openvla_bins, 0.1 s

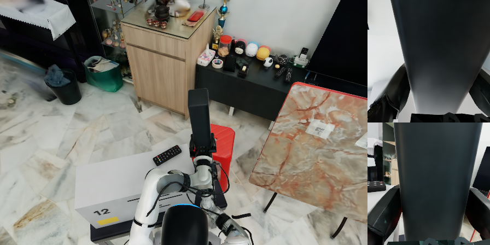R 101 195 1068, 0 -89 46, 99 -7 -13, 66. L 73 56 903, 2 -79 61, -99 6 12, 66. Camera 1383, 1 -64 -77

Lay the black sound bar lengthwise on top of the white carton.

124 122 128 125 132 118 83 117 122 130 125 131 117 86
